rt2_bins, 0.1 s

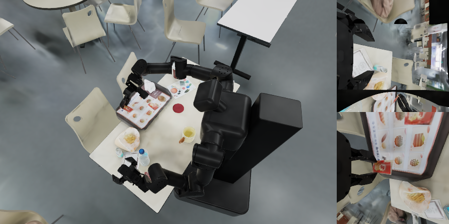R 646 -100 85, 35 33 -87, 17 90 41, 41. L 480 336 114, 78 -24 -59, -27 -96 2, 108. Camera 92 585 1312, 15 -50 -85, -96 -29 0

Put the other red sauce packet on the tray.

0 128 128 123 128 128 128 181 128 128 128 128 128 128 0
